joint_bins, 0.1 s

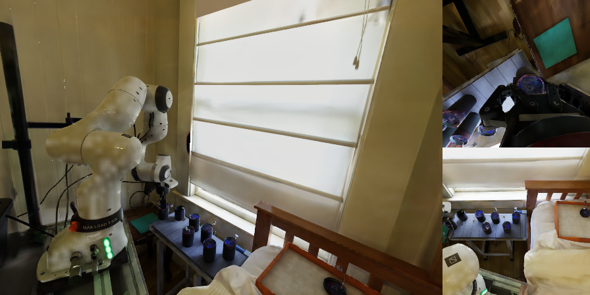R joints 49 47 -1 -130 -2 176 68, 312 363 -79, 0 0 -100, 28 96 0, 62. Camera -13 -613 556, 59 78 -22, 81 -58 7

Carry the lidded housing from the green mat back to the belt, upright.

123 128 128 124 127 132 124 62
